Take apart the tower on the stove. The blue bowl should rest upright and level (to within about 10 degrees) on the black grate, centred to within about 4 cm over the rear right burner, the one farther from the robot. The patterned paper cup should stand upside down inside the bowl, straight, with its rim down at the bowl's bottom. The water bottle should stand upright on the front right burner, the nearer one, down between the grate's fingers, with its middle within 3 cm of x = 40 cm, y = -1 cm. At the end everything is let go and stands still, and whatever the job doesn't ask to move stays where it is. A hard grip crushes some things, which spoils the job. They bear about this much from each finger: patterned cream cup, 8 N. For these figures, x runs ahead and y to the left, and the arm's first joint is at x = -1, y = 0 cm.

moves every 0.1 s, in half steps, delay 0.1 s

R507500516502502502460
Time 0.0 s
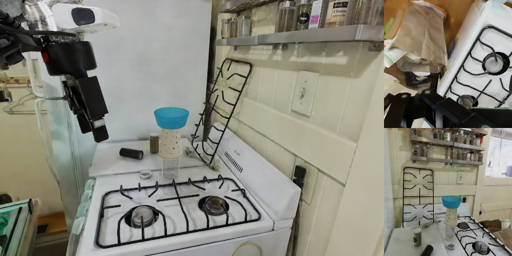C519 R456542343521598497439515578087e325477318

R514500529504504506460
R526500556509506511460
R539498580511508515461
R546494581511508515470
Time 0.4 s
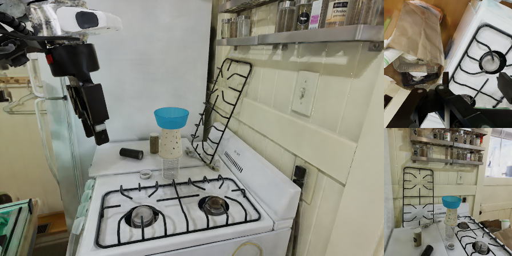C519 R456543347518598499440512579060e328476318

R554492589511510517480
R558494590511512517490
R561492596511512517500
R551494573507510514500
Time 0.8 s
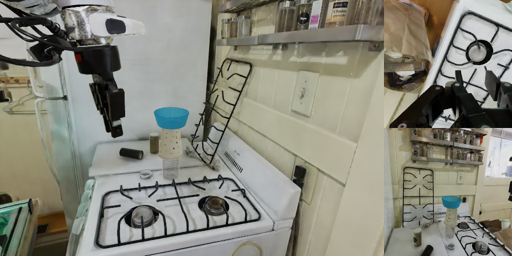C519 R461543359511599504442503581034e339468320

R551494575509510513500
R554492581511510515500
R556490592513512517500
R547492573509510513500
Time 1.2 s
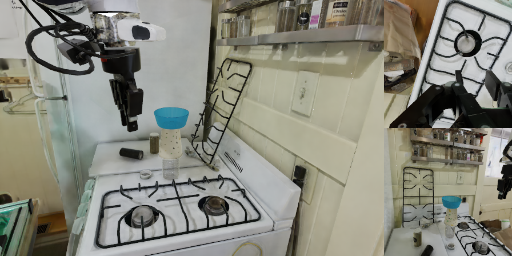C519 R466543369504600509445495583034e350462324

R549494575509510515500
R548496581511512519500
R550494593516512523500
R541494571511510519500
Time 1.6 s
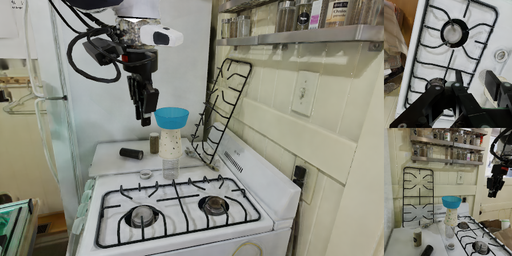C519 R471543380498599514449487585034e361458328

R543496571507508516500
R543496575505508514500
R544494589507506514500
R535492570505504512500
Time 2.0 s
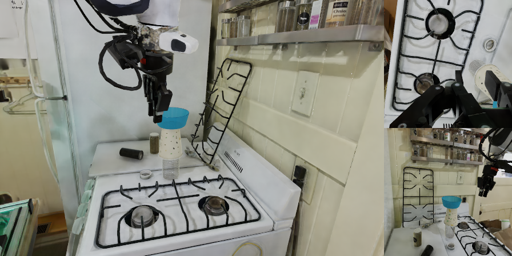C519 R477544390493598519453480586034e371456334

R539496574503504508500
R541496575500504506500
R542496583500502506500
R537496574
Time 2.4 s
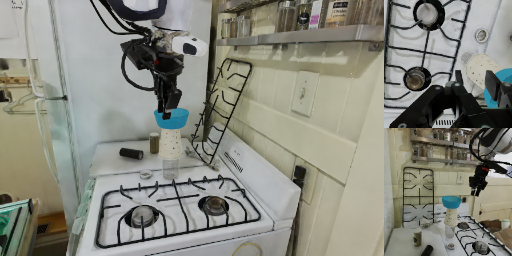C519 R481544400491597520454478586034e379456339

R535498566
R532498558
R530496552
R527494546
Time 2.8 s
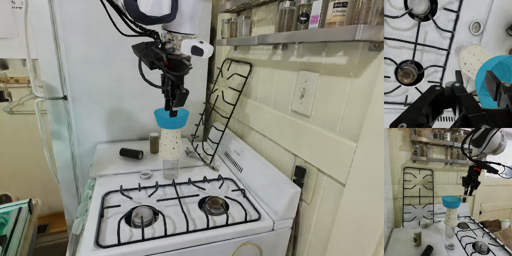C519 R485545408490597520454478586034e385457344

R523494541
R521494537
R514494529
R514494527
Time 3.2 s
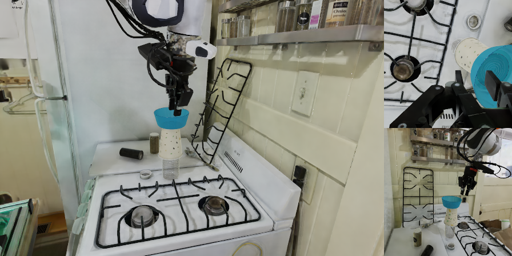C519 R488545412490597520454478586034e389457346

R512494527
R512492529
R512494529
R512492525
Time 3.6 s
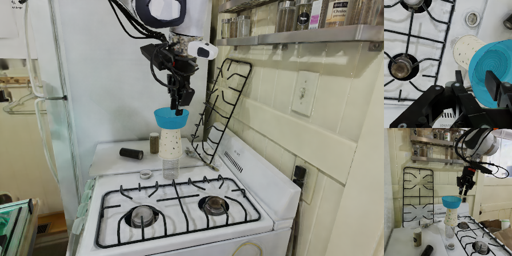C519 R489546415490597520454478586034e390458348

R509494519
R507492516
R505492514
R505492514
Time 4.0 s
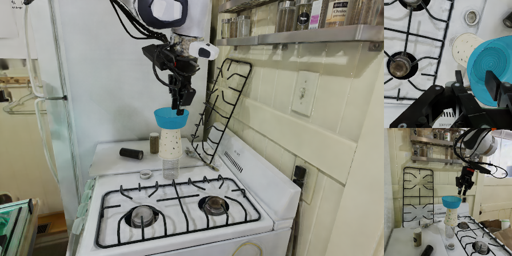C519 R489546416490597520454478586034e391458348

R505492514
R503492510
R500496506
hold
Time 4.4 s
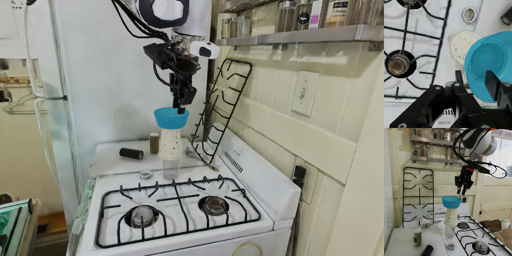C519 R490545417490597521455477586034e392458349

hold
hold
hold
hold
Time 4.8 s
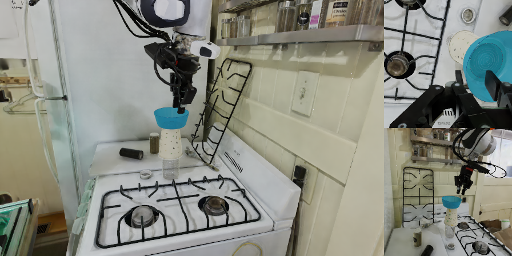C519 R490545418489597521455477586034e392458349

R500510500502500498500
R500520502506500498500
R502534504508500495500
R502546504510500493500
R504546500509500491500
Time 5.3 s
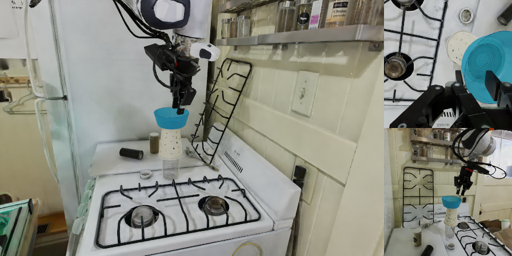C519 R490546418488597522456475586034e393458349

R502544500507498491500
R502536500505496492500
R502532500505496492500
R502530502503496492500
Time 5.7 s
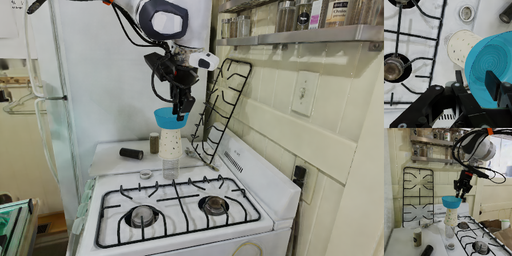C519 R490552419489596524457473586034e393458350

R502524502503496492500
R502524502504496494500
R502524502504496494500
R502522502503496492500
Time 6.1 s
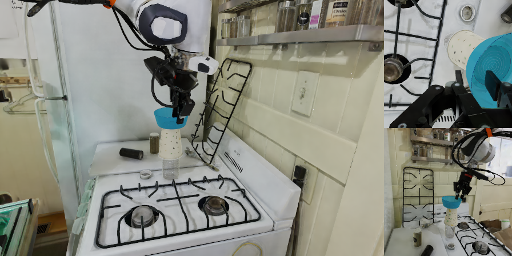C519 R490554419489596524457473586034e393458350

R502518500503496492500
R502514500503496492500
R502510500503496492500
R502510498503496492465
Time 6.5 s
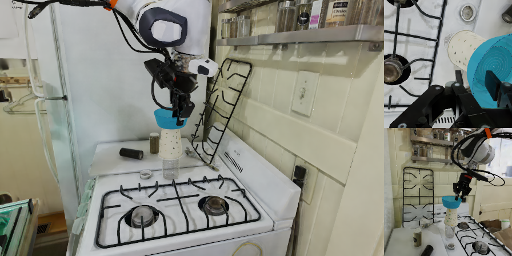C519 R490555420489596524457473586034e394459351

R502510498503496492465
R500508498504498494468
R498502498502498496478
R496496498502500498488
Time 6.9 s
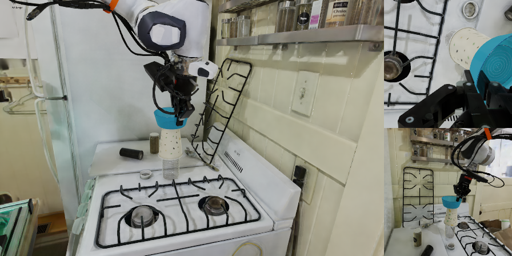C519 R490557420491596525455473585008e394459350

R496494498500500500495
R496494498500500500495
R498496498500500500495
hold
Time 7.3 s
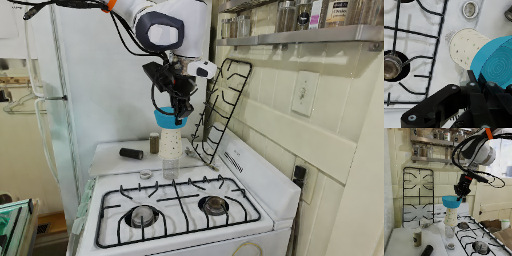C519 R490557420491596526455473585005e393458350

hold
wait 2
R502484498
R504468498
R523454482
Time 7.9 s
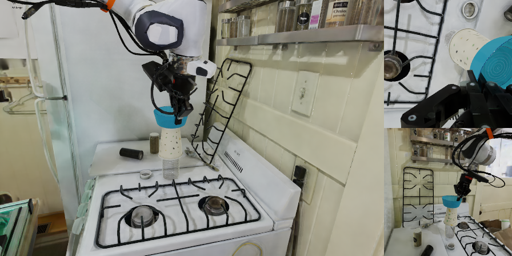C519 R490556420492596526455473585005e393458350

R540442467
R560454446494500502495
R574470433492498505495
R583488428490498505495
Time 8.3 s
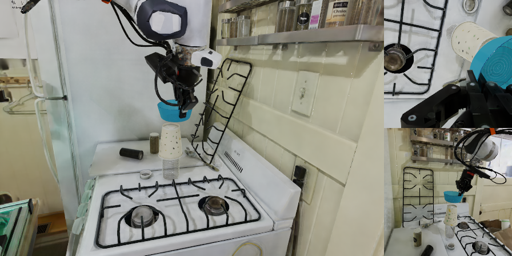C519 R494549416493596528455472585005e393458349

R589504428488498505495
R594512432486496505495
R594516432486496505495
R571512451486496505495
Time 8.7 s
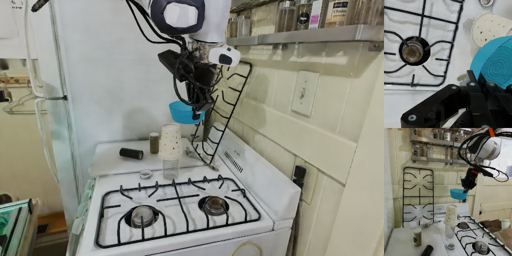C519 R505548406494596526456474586005e397459349

R569520451486496505495
R571528449486496505495
R578536441486496505495
R563530452488498507495
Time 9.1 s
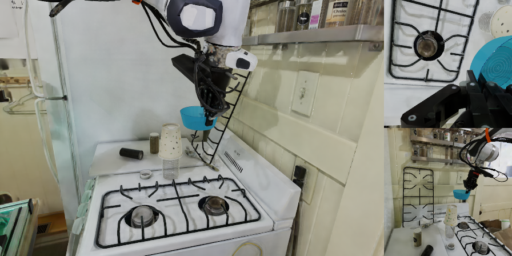C519 R514551400494597524455476586005e404462351

R559546454488498507495
R555558458490498507495
R557570458492496505495
R554584462492498505495
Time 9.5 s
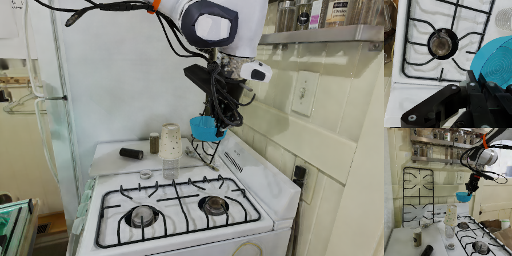C519 R520557394492597521456478587005e411465353

R550594469494498502495
R547600479
R537574489
R530576496
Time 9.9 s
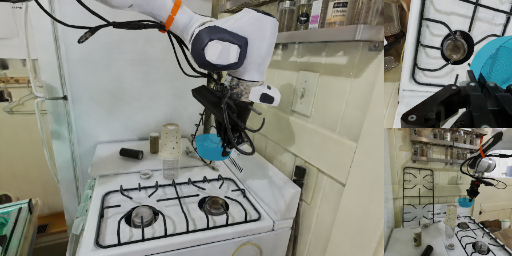C519 R524570389491598519455479587005e417469355

R524578498
R520582501
R516574499
R512568499
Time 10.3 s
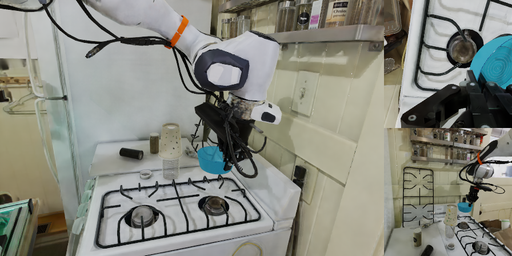C519 R526580388491598518455480587005e421472357

R510560499
R508552501
R508546501
R508540501
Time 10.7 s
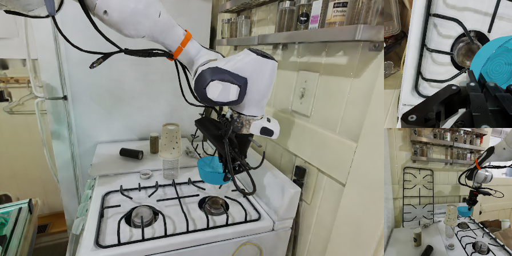C519 R527588388491598518455480587005e424474358

R508536501
R508526499
R508526499
R508526499
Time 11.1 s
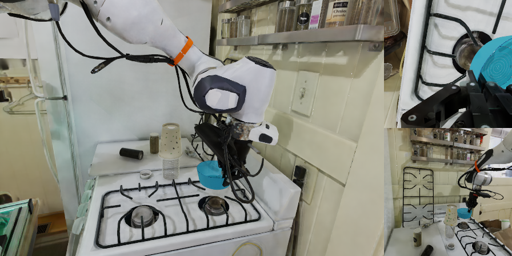C519 R527591388491598518455480587005e426475359

R508528501
R508528501
R508524501
R508518501
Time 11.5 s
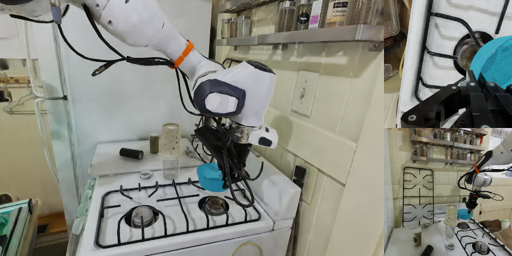C519 R527594388491598518455480587005e426476359

R506514502
R506512502
R506510500
R506508500
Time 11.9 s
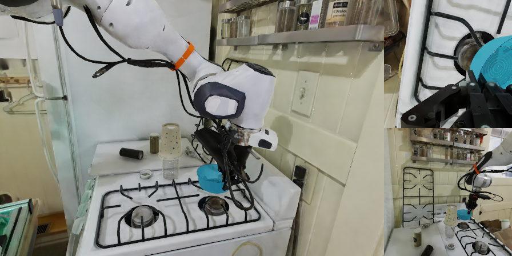C519 R527595388491598518455480587005e427477359

R506504500
R504500502
R504498504
R504496504
